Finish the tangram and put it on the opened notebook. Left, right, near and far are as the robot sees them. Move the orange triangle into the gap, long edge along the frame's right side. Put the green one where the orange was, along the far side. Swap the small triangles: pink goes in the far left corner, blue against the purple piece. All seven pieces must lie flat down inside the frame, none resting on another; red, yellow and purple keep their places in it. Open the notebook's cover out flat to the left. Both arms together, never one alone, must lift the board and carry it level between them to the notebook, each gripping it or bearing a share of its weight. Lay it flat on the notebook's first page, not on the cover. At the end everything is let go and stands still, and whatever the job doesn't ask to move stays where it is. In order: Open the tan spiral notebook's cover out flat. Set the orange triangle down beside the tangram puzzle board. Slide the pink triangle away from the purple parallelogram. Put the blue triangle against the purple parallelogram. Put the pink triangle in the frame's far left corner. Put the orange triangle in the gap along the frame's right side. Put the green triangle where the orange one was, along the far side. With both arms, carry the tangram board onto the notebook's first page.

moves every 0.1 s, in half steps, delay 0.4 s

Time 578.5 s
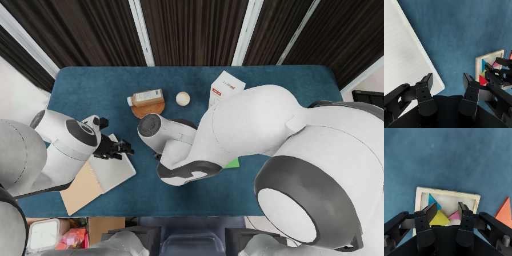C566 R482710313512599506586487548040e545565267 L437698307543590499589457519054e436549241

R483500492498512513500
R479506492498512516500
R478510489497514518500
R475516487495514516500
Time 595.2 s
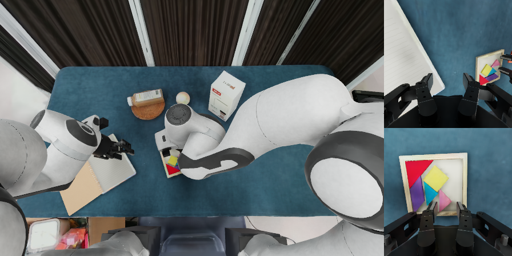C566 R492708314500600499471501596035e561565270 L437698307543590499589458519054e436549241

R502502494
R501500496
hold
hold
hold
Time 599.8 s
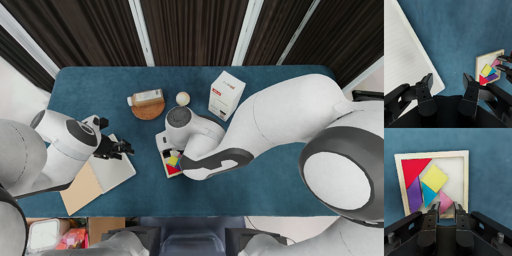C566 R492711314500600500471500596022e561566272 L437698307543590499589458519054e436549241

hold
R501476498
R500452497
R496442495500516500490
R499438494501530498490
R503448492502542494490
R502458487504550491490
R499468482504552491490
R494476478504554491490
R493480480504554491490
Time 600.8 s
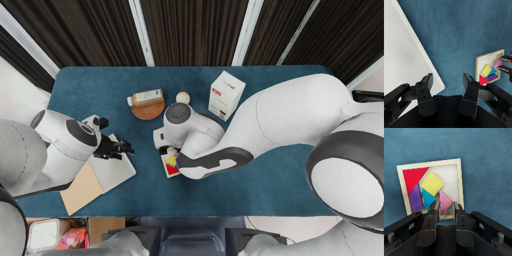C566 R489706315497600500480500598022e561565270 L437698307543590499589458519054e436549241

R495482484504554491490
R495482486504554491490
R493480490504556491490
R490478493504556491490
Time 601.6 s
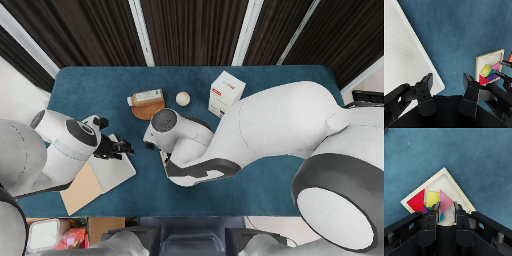C566 R483704311502600503533496594022e554562265 L437698307543590499589458519054e436549241

R485478494503554492490
R485480494503556492490
R483482492505556494490
R482488491505556494490
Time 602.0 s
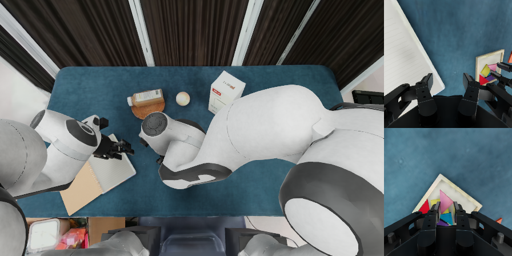C566 R480704309505600505558493581022e550562264 L437698307543590499589458519054e436549241

R482492491505554494490
R483502492502548494490
R486508495499538494490
R488514496498530496490
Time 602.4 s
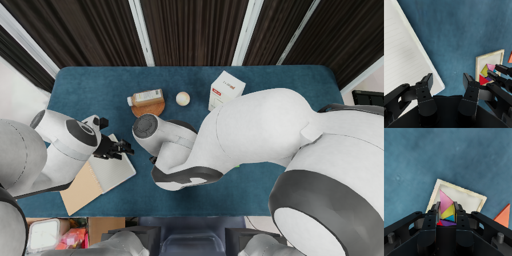C566 R477704309508600506578490562022e546562263 L437698307543590499589458519054e436549241

R490518497497524498490
R490518497497522498490
R491516498497516498490
R493514500497510498490
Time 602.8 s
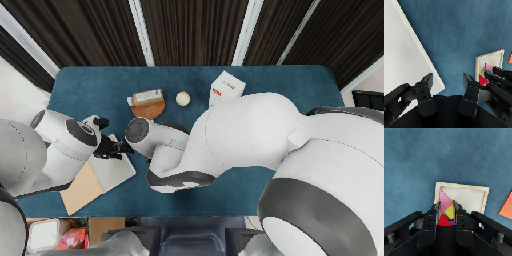C566 R475705308511599507590487542022e543563263 L437698307543590499589458519054e436549241

R493510500
R493506502
R493502502
R492498504
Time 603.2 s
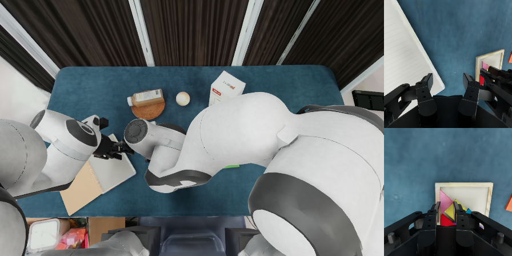C566 R474708307513599505593486533022e541565264 L437698307543590499589458519054e436549241

R493498502
R493498502
R493498502
R493498502
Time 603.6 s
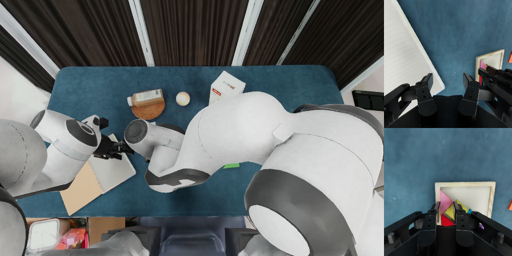C566 R474709307513599505594486532022e540566265 L437698307543590499589458519054e436549241

hold
hold
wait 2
R502498497
hold
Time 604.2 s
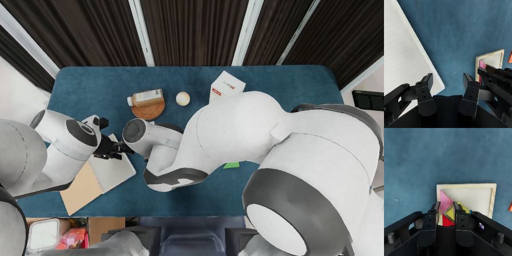C566 R473709307513599505594486532022e540566265 L437698307543590499589458519054e436549241

hold
hold
R501498498500498500514
R501498498500498500510
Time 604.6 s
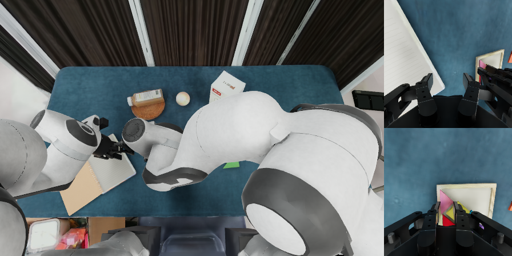C566 R473709307514599504594486532022e540566266 L437698307543590499589458519054e436549241

R501498498500498500510
hold
hold
hold
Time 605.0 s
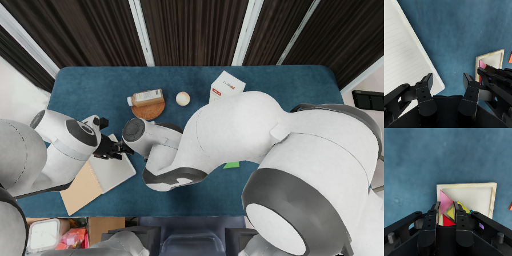C566 R473709307514599504594486531027e540566266 L437698307543590499589458519054e436549241

hold
hold
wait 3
R503498500500500500479
R503498500500500500479
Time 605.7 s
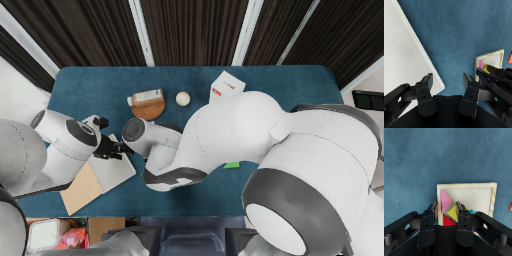C566 R473709307514599504594486532032e540566266 L437698307543590499589458519054e436549241

R503498500500500500481
hold
hold
hold
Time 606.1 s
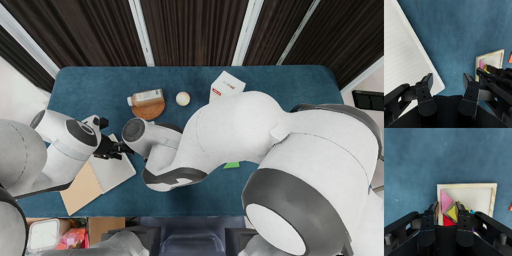C566 R473709307514599504594486532023e540566266 L437698307543590499589458519054e436549241

hold
hold
hold
hold
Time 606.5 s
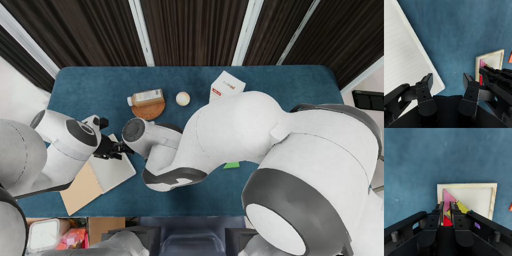C566 R473709307514599504594486532011e540566265 L437698307543590499589458519054e436549241

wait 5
R500484500
R501466498
R507466500500516503523
R515472504502530504523
R524484505501542506521
R527496507502550507509
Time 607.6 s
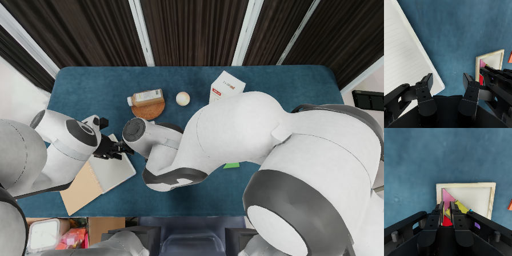C566 R473708307513599504594486532011e540565265 L437698307543590499589458519054e436549241

R527502507503552510500
R524504511504554511500
R524504511504554511500
R526502512504554511500
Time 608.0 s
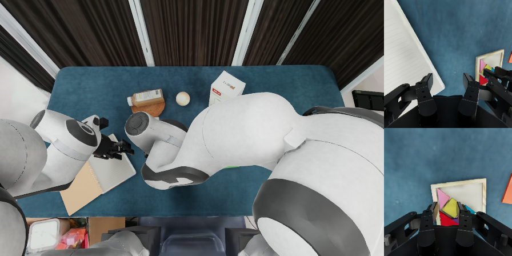C566 R476704308512599502597488520034e542563262 L437698307543590499589458519054e436549241

R525502513504554511500
R523504512504554511500
R516504509504540508500
R508510506504532508500
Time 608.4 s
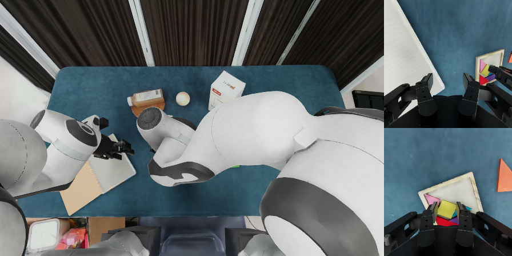C566 R481705310508600499600492495034e544562261 L437698307543590499589458519054e436549241

R503514502502526507500
R499516502502524507500
R500520503502522507500
R499522504502522507500
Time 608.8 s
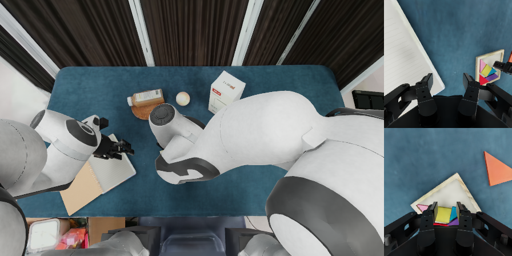C566 R485705312504600499596495473034e546561261 L437698307543590499589458519054e436549241

R498522503501520506500
R493520502502516504500
R489516502502512504500
R484514501500508503500
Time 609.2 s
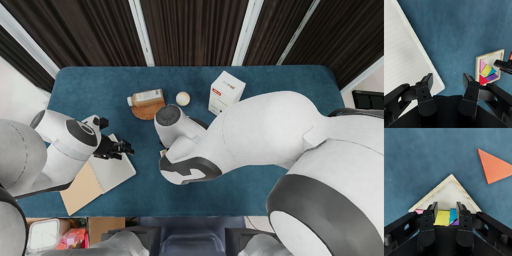C566 R487706312502600499593498464034e547561261 L437698307543590499589458519054e436549241

R484514501500506503500
R484514501500506503500
R486514499
R488514499
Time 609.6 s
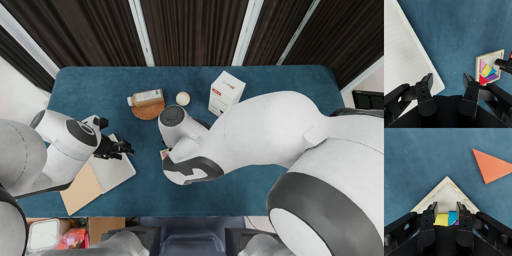C566 R488707313501600500591499459034e547561261 L437698307543590499589458519054e436549241

R492512501
R496506505
R497502508
R498498509
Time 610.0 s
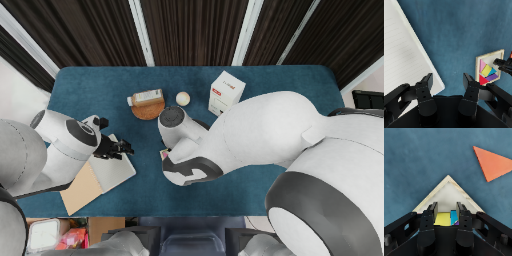C566 R487708312500600500590500456034e546561262 L437698307543590499589458519054e436549241

R500498507
R500498503
hold
hold
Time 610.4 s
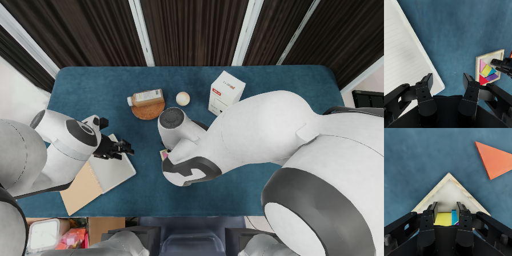C566 R486709312500600499590500456034e546562263 L437698307543590499589458519054e436549241

hold
R499504502
R498508503
R498510503
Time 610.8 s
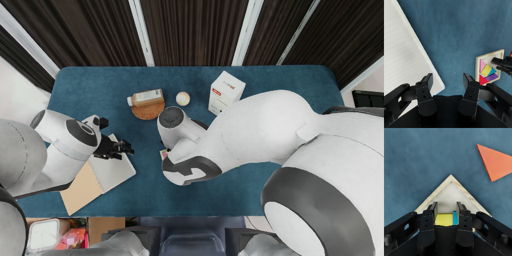C566 R486709313500600500590500456034e546562263 L437698307543590499589458519054e436549241

R499512502
R500510500
R500508500
R500504500
R500502500
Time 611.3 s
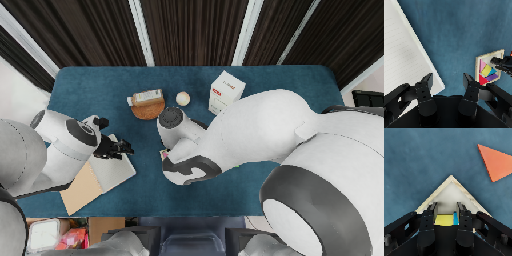C566 R486710313500600500590500456034e546563263 L437698307543590499589458519054e436549241

R495500496
R490500493
R487500490
R486500489
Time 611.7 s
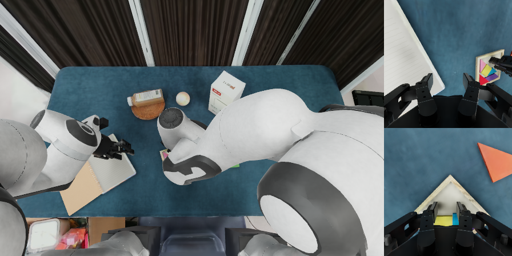C566 R486711313500600499590499456034e545563264 L437698307543590499589458519054e436549241

R487500488
R488500489
R490500493
R492500494
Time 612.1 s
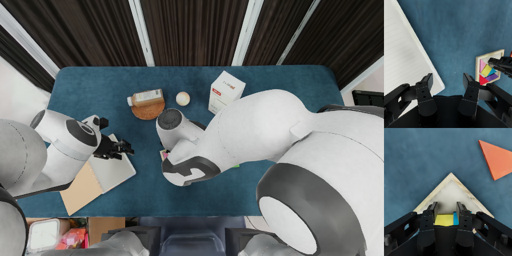C566 R485711312501600499590499456034e545563264 L437698307543590499589458519054e436549241

R495500496
R497500498
hold
hold
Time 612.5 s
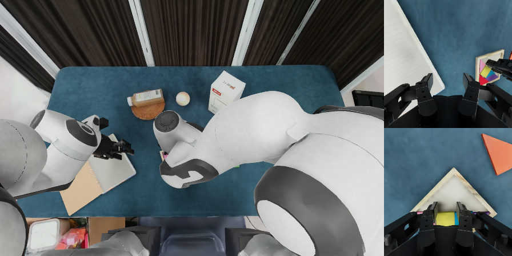C566 R483711310501600499590499456034e544563264 L437698307543590499589458519054e436549241

R501500506
R504498511
R508482513
R509464514
R509456512
R511452506
R518446499498484499535
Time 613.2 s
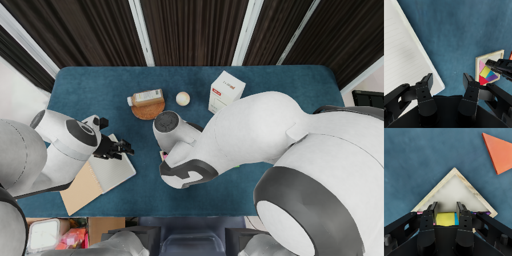C566 R483711311500600500590500456034e544563264 L437698307543590499589458519054e436549241

R525444496497468498535
R538450496497456498534
R548458496497452498522
R558470493497450498510
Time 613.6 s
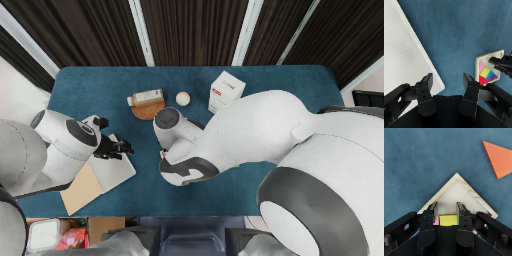C566 R483709313499600501590501456035e545562263 L437698307543590499589458519054e436549241

R563478489497448498500
R564482488497448498500
R561482488497448498500
R560480490498448499500
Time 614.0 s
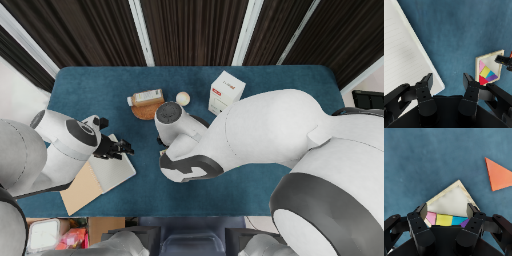C566 R485704316499600501597501475070e548560261 L437698307543590499589458519054e436549241

R559480491498448499500
R558480493500448500500
R558480493500448500500
R558482493500448500500
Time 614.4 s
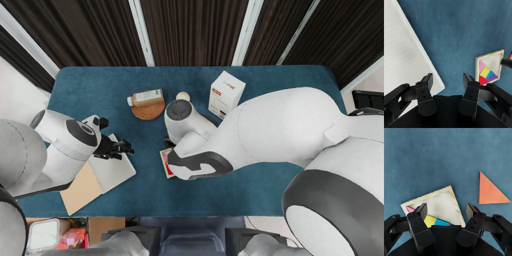C566 R492704316500600500600500500070e551559261 L437698307543590499589458519054e436549241

R559482494500446500500
R559482494500446500500
R559484494502446501500
R558488493502448501500
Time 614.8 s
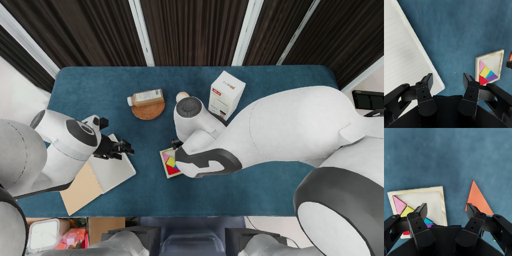C566 R499704318500600499597500525070e555558260 L437698307543590499589458519054e436549241

R556494492503448500500
R547504490501456498500
R536510489501466498500
R526514489501476498500
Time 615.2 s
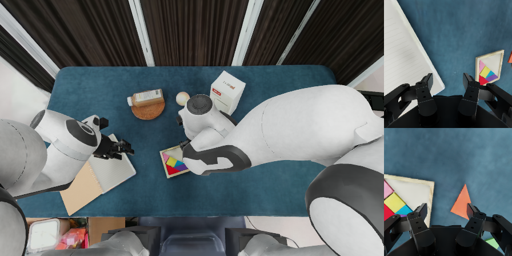C566 R506703319500600499587501549070e558558259 L437698307543590499589458519054e436549241

R519516492500480500500
R518520493500482500500
R515522494499484502500
R515524494499486502500
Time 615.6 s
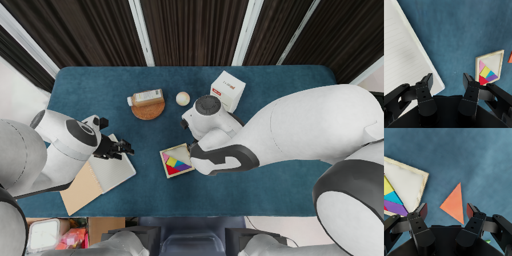C566 R511705319500600499576500565070e560558260 L437698307543590499589458519054e436549241

R512524494499486502500
R510518493499488502500
R508512493499490502500
R505506494499492502500
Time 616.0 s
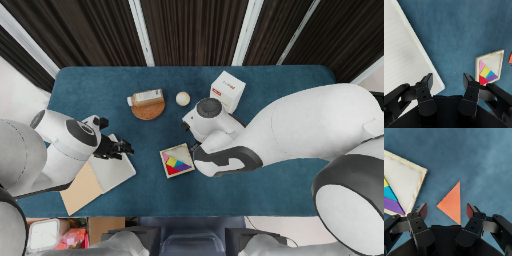C566 R513707319501600500572499569070e561558261 L437698307543590499589458519054e436549241

R505502496499492502500
R505500496500492500500
R505500496500494500500
R505500496
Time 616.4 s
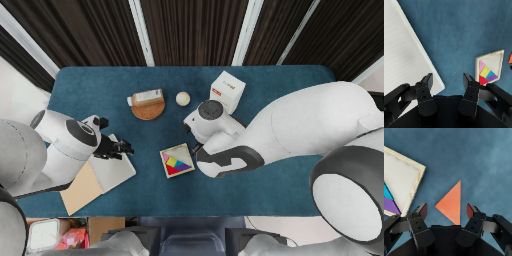C566 R513709319500600500570500571070e561559263 L437698307543590499589458519054e436549241

R505500496
R504500495
R502500497
hold
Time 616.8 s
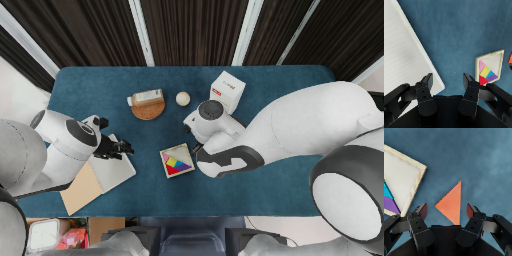C566 R514709319500600500569500573070e561560263 L437698307543590499589458519054e436549241

hold
hold
hold
hold
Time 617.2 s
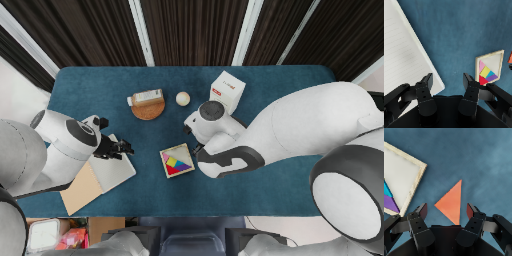C566 R514710318500600500568500573070e561560263 L437698307543590499589458519054e436549241

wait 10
R501498498
R504500498
R503506500
R502512501
R499514502
R497516500
R497516498
R497518498
R498518496
